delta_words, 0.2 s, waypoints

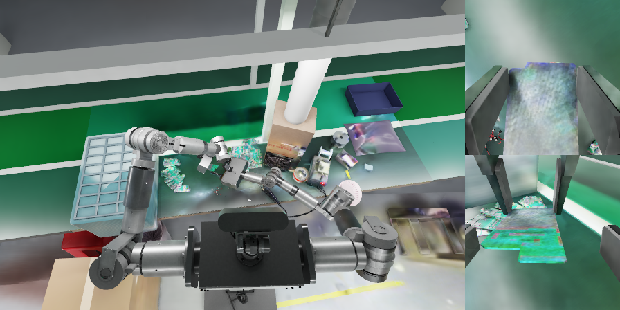R -89 1159 579, -88 26 39, 41 0 91, 67. L -150 1164 599, -29 95 12, 40 1 92, 37. Camera 1295, 0 87 49, 100 0 0

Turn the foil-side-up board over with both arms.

R left 8 down 1 away 2 tipaway 0 close 2 L right 0 ccw 1 close 11
